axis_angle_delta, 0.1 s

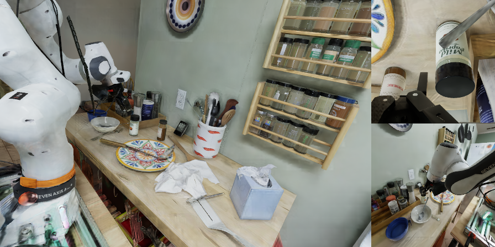R 392 327 141, 46 -4 -89, 5 100 -2, 68. Camera -86 -517 503, 69 62 -37, 71 -68 18

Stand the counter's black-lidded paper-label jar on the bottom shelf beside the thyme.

position: 1.7 -0.3 -2.0; rotation: 0.51 -0.64 -0.58 1.4; gripper: 6.8
